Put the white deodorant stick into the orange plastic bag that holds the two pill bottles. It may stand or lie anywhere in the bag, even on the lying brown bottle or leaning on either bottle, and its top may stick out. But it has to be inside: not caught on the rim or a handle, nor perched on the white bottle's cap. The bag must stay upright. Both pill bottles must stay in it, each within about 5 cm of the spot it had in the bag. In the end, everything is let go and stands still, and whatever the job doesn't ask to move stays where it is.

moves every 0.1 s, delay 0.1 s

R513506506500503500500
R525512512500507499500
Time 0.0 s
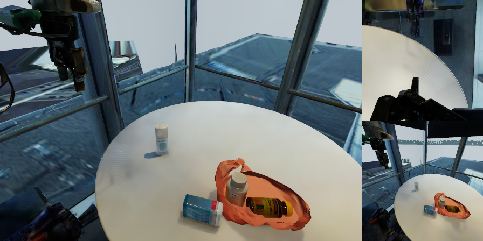C532 R434555375494600498427497569088e387467270

R528512513500507499500
R536515516500509498500
R541515519500510498500
R546516522500512498500
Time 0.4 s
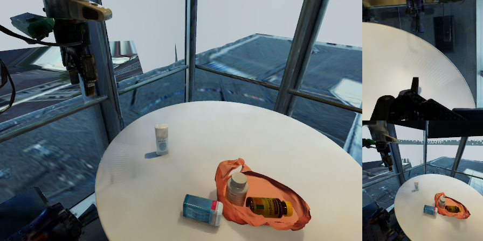C532 R441559377494600499431497573088e390465275

R538513519499510498500
R539514520499510498500
R541515521499510497500
R545516523500511497500
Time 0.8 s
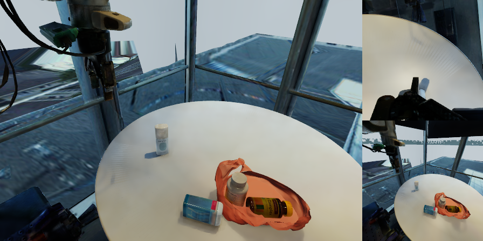C532 R451564382495600499438498579088e396464283

R537513518500510498500
R538515519500510498500
R541516520500511498500
R545518522500512497500
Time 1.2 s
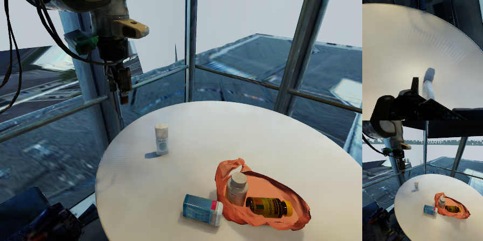C532 R460569387496600499446498584088e403464291

R537515518500509498500
R538517518500509498500
R540519519500510497500
R542520520500511497500
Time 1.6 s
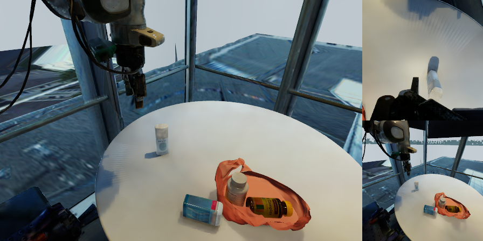C532 R470574391497600500453499588088e410465298

R536517517500510498500
R531518515500509498500
R527517513500507498500
R524516511500506498500
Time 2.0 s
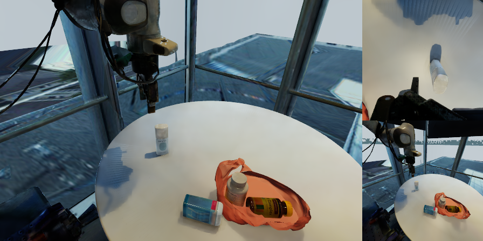C532 R478580395497600500461499592088e417467304

R521514510500506498500
R519512508500505497500
R517509507500504497500
R515507506500504498500
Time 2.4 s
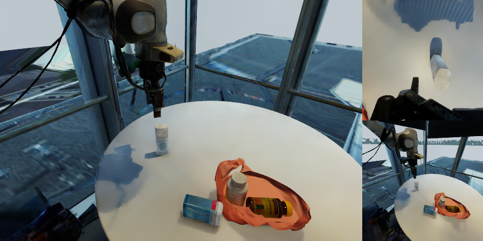C532 R482585397498600500465499594088e421469308

R514506505500504498500
R515506505500504498500
R515506505500503498500
R513504504500503498500
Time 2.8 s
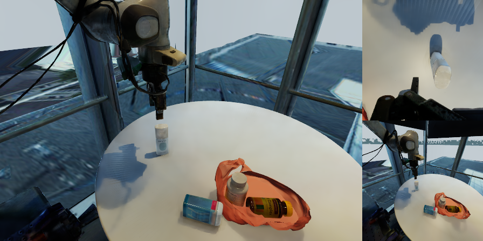C532 R484587398498600500467500594088e423470309

R511502503501502498500
R510500502501502497500
R509499501500502497500
R508499501
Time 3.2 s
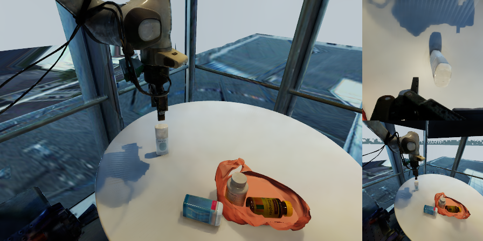C532 R485588399498600500468499595088e424471310

R508499501
R506499501
R505500501
R503500500
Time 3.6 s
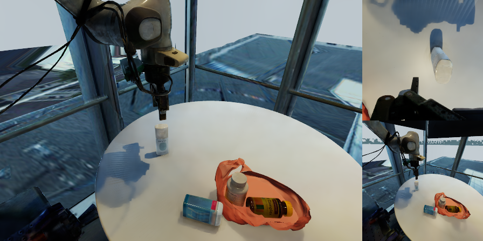C532 R486588399500600500469500595088e424471310

hold
hold
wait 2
R501510500500503500500
R502521500500506500500
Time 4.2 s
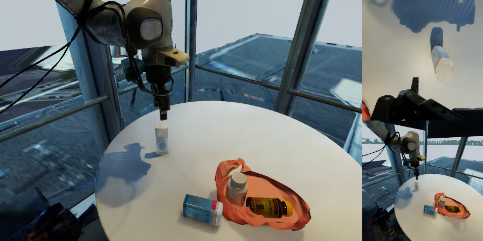C532 R487588399500600500470500595088e425471311

R502530500500508501500
R501534499500508501500
R500532498500507500500
R498522498500505500500
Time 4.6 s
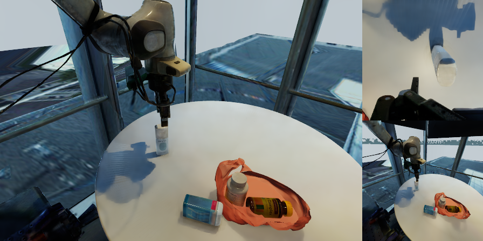C532 R488596399500600500477500597088e427473314

R497517497500503500500
R496513497
R496511497
R496511496
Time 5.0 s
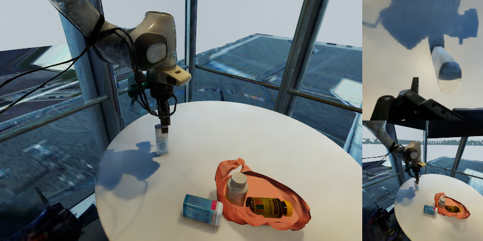C532 R489601400499600500480500598088e430475316

R496511496
R496511496500501499500
R496511496
R496510496
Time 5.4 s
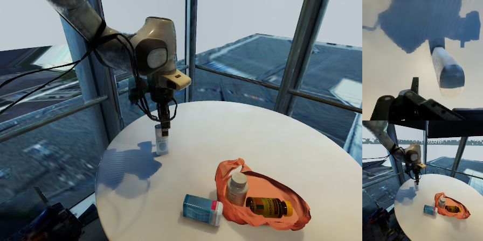C532 R489604400499600500481500598088e431476317

R495506496500501500460
R495503496500500500460
R496501496500500500460
R496500496500500500460
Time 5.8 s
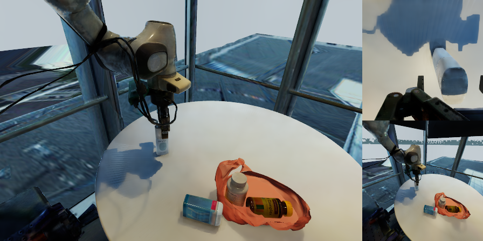C532 R489606400499600500481500598071e432477318

R496500496500500500460
R495500497500500500460
R495500497500500500460
R496498498500500500462
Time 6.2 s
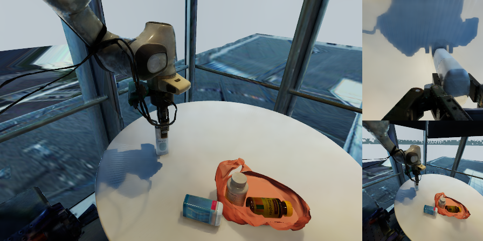C532 R489607399499600500481500598034e432476318

R497497498500500500471
R498497498500500500472
R499497499500500500472
R499497500
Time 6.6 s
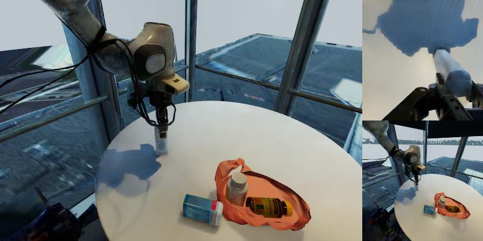C532 R488607399500600500481500598028e431476318

R500497500
hold
hold
hold
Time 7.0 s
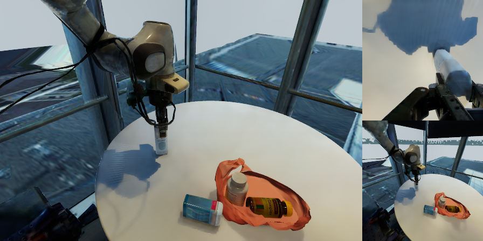C532 R488606399500600500481500598028e430476317

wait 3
R499488500
R499475500
R502453498500504500490
R503436496499506501490
R513427489499508501490
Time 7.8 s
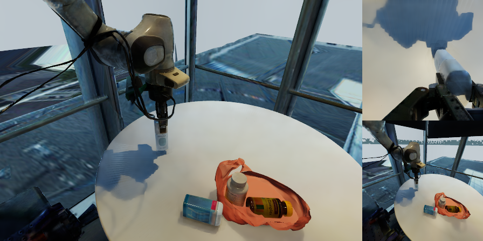C532 R488600399501600501483499599028e428474314

R523427482499509501490
R531442477499508501490
R535458474499507501490
R536471475499506502490
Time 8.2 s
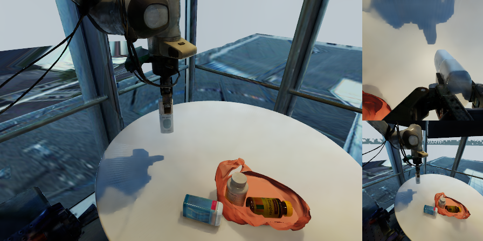C532 R494579394502600501492499600028e423469307

R526485483498504503490
R527489483498503503490
R530490482499502503490
R537489478499502502490
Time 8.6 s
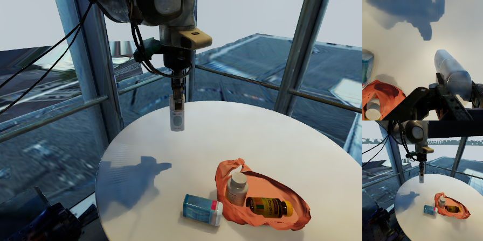C532 R503573387502600501499499600028e423469304

R531492483
R533494482499501503490
R535496481499501503490
R540498479499502503490
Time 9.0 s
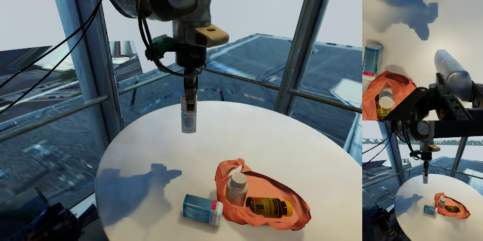C532 R511570380502600501504499600028e424469303

R534500484499501503490
R535502484499501503490
R537503483499501503490
R542503480499502503490
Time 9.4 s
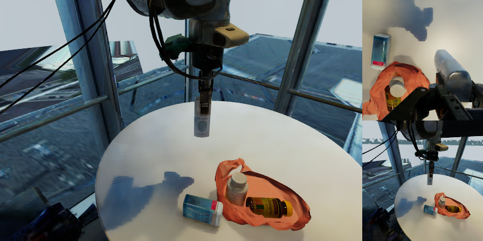C532 R520569373502600501509499600028e427469303

R535504485499501503490
R537504483499501503490
R538504482499501503490
R543504479499502503490
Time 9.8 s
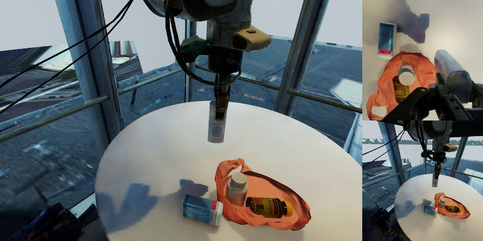C532 R530569366502600501514499599028e431471303

R535504484499501503490
R537505483499501503490
R539505483500501503490
R541505481500502503490
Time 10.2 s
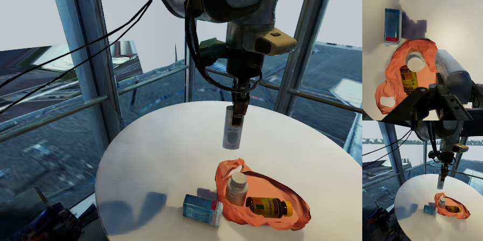C532 R539568360502600500518499598028e435473304

R536505484500501503490
R533506485499500503490
R529506488499499503490
R526505490499499503490
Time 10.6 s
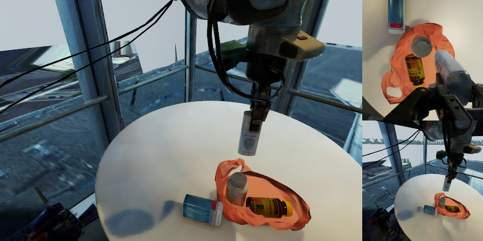C532 R548569354502600501523499597028e440475304

R524505491499498503490
R522505493500498503490
R519505494500498503490
R517505495500498503490
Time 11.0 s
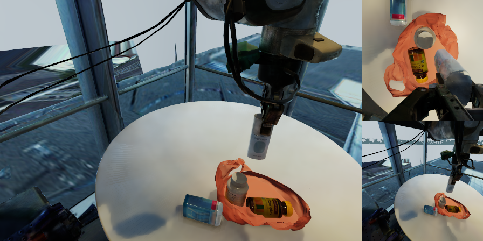C532 R553569351502600500524499597028e443477304

R516505495499498503490
R515506495499498503490
R515506494500498503490
R513506496500497503490
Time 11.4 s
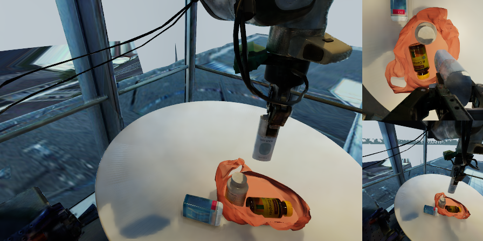C532 R555568349502600500525499597028e445478305

R511506497500497503490
R509505498500497503490
R507505499500497503490
R506505499499497502490
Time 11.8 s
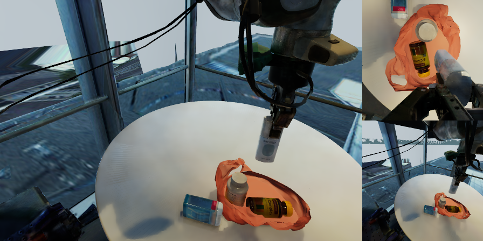C532 R557569348502600501526499597028e446479305

R506505499499497502490
R506505500500497502490
R506503500
R504502501
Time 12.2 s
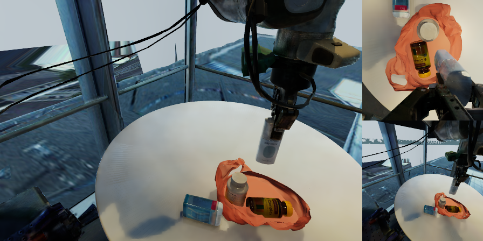C532 R558570348500600500524500597028e447480305

R501500502
R499499502
R498498502
R498498501
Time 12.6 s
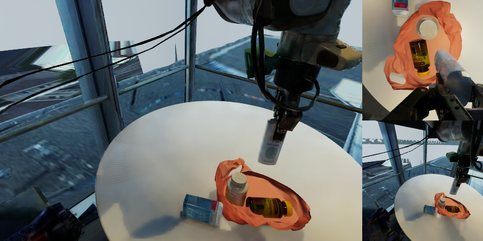C532 R559570348500600500522500597028e449481306

R498499499
R498499499
R498500499
R498500499
R498500499
R498500499
R498500499
R498500499
R498500500
R498500500
R498500499
R498499499
R498499499
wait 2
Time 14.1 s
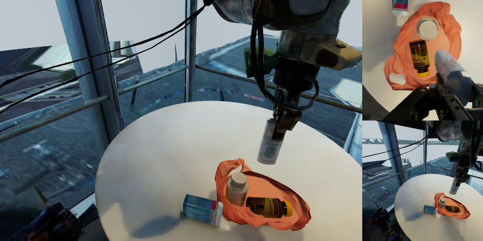C532 R558570348499600500522500597028e448481305

hold
hold
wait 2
R503512501
R505524501
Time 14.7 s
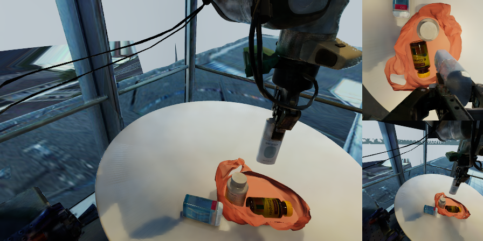C532 R558570348499600500522500597028e448481305

R506538501500499499490
R510548502500498499490
R510554503500497499490
R510556503500496499490
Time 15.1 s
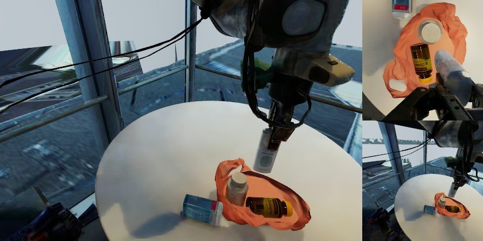C532 R557579347498600500523501597028e449482306

R510541503501496498490
R510536503501496498490
R510532503501497498490
R509530503501497498490
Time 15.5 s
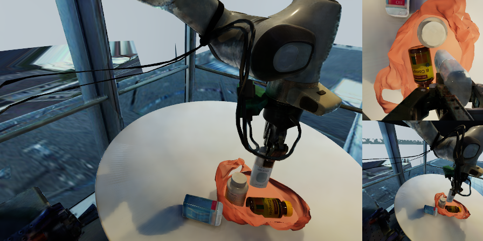C532 R557591347498600499521501598028e453485308

R509524503501497498490
R509523503501497499490
R509520503501497499490
R509519503501497498490
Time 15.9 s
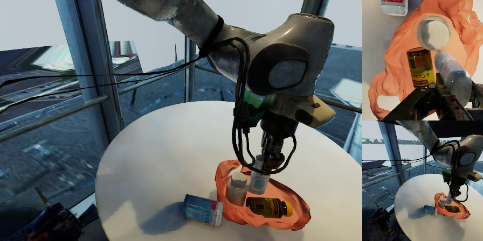C532 R557598347498600499521501598028e454487308

R509518503501497498490
R509518503501497498490
R509517502501497499490
R509516502501497499490
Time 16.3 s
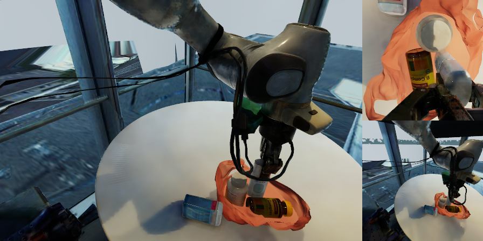C532 R557601348498600499521501598028e455488309

R509516502501497498490
R510513503501497498490
R509511503501497498490
R509508503501497498490
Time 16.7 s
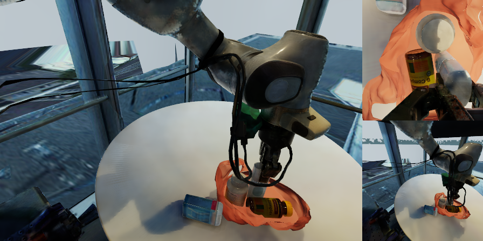C532 R557604347498600499521501598028e456489309

R509507503501497499490
R508506503501497499490
R508506503501497499490
R508506502
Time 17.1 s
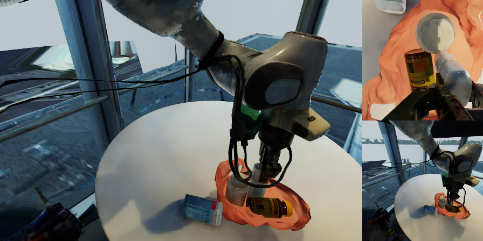C532 R558604348499600499520501598028e456489309

R507504502
R506502502
R504500502
R503499502
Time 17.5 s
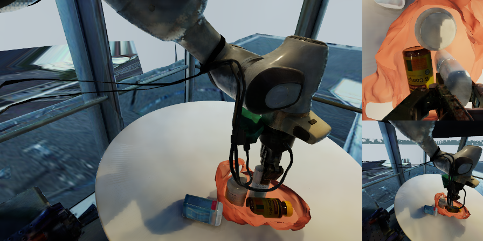C532 R559606348500600500518500598028e457490310

hold
hold
hold
R498500499
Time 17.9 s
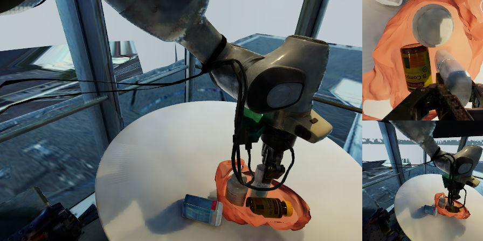C532 R560606348500600500518500598028e458491310

R498500499
R498500499
R498500499
R498500499
R498500499
R498500499
R498499499
R498499499
R498499499
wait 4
R499499500500501500540
R499499500500501500540
